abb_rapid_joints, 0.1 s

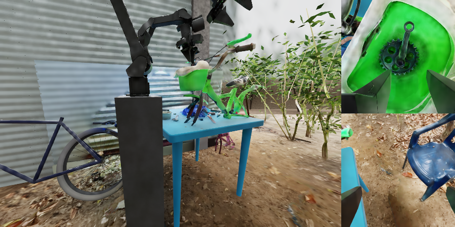R joints -12 69 73 -44 0 0, 340 -284 458, 74 -16 -65, -22 -98 -1, 86. L joints -33 102 102 -77 5 20, 306 -3 379, 14 -19 -97, -80 -60 0, 37. Camera -13 -641 205, 29 94 -19, 96 -29 0
T_ROB_R: MoveAbsJ [-12.1,69.2,72.8,-44.4,0.1,0.5], vmax, fine, tool0;
T_ROB_R: g_MoveTo 85.7;
T_ROB_L: MoveAbsJ [-32.6,101.9,102.1,-77.2,4.6,19.5], vmax, fine, tool0;
T_ROB_L: g_MoveTo 36.6;

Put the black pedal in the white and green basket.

T_ROB_R: g_MoveTo 85.8;
T_ROB_L: MoveAbsJ [-32.2,101.6,102.5,-78.5,4.7,19.5], vmax, fine, tool0;
T_ROB_L: g_MoveTo 36.0;
